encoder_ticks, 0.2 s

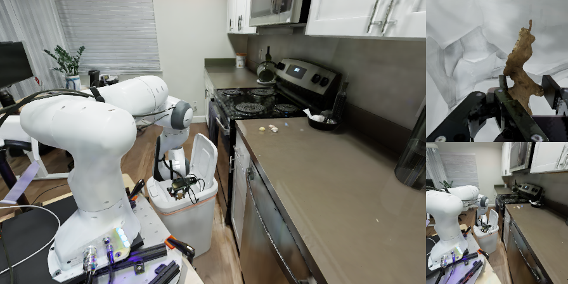R joints 31 88 8 -82 -36 167 -13, 396 369 -419, -2 -1 -100, -99 17 1, 43. Camera -24 -484 458, 54 69 -47, 79 -62 0
2401,3051,2138,1113,1637,3945,1900,43

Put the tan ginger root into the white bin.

2410,3109,2137,1185,1637,3945,1889,4
